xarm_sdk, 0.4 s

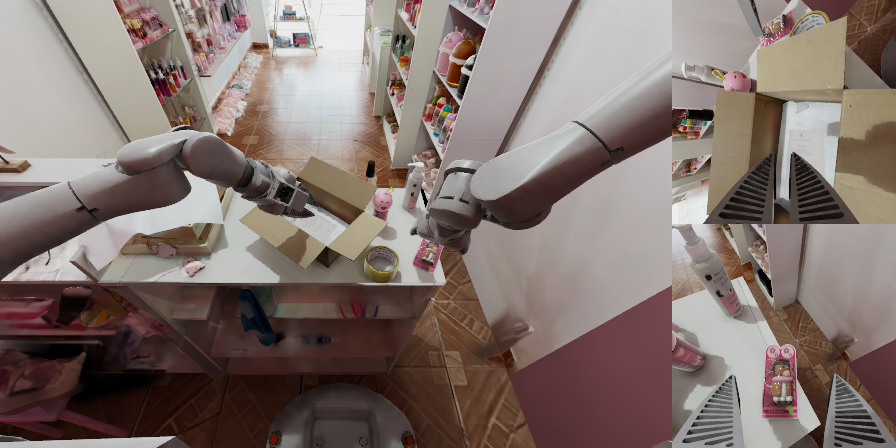R 506 -237 78, 44 -24 -86, -48 -88 0, 119. L 574 92 127, 43 -45 -78, -68 40 -61, 18. Base. Head 0 47. Camera 61 27 624, 68 0 -74, 1 -100 0
right.set_servo_cartesian([506.3, -236.7, 78.2, 179.9, -30.2, -28.4])
right.set_gripper_position(843)
left.set_servo_cartesian([573.7, 91.7, 127.2, -141.7, -7.6, -126.8])
left.set_gripper_position(128)
base.move(0.0, 0.0, 0.0)
head.move(0.0, 47.4)

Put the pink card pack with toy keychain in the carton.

right.set_servo_cartesian([506.5, -236.6, 78.4, 180.0, -30.2, -28.5])
left.set_servo_cartesian([565.7, 98.4, 142.6, -142.1, -7.7, -126.6])
left.set_gripper_position(45)
base.move(-0.2, 0.0, 0.0)
head.move(0.0, 47.3)
